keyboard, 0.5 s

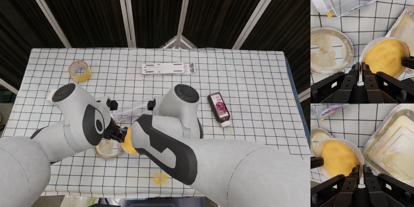R -10 746 152, -30 94 -17, 95 30 2, 7. L -128 752 152, 31 93 -18, 95 -32 1, 6. Camera 858, 1 93 38, 100 -1 0

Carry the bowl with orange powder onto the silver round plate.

R> a64 w4 x7 L> a64 r1 w3 x5
